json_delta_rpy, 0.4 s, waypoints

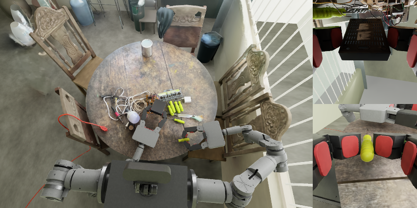R 299 -209 63, -20 92 -34, 98 21 -2, 2. L 527 -9 79, 95 -30 3, 29 94 16, 74. Camera 28 -24 1317, 40 2 -91, 8 -100 1

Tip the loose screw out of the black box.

{"right": {"position": {"x": 1.9, "y": 1.0, "z": 2.6}, "rotation": {"roll": -0.1, "pitch": 0.0, "yaw": 0.0}, "grip": 0.00}, "left": {"position": {"x": 2.1, "y": 5.0, "z": -3.7}, "rotation": {"roll": 0.2, "pitch": 0.5, "yaw": -0.1}, "grip": 0.59}}
